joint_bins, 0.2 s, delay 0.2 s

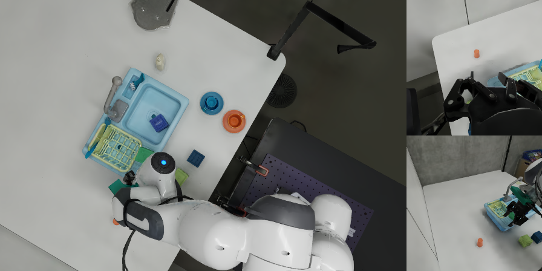R joints 8 20 7 -133 74 153 62, 513 196 194, 15 53 -83, 92 -38 -8, 75. Camera 391 -66 1319, 1 -4 -100, -88 -48 1

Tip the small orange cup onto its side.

129 137 132 135 138 130 118 215
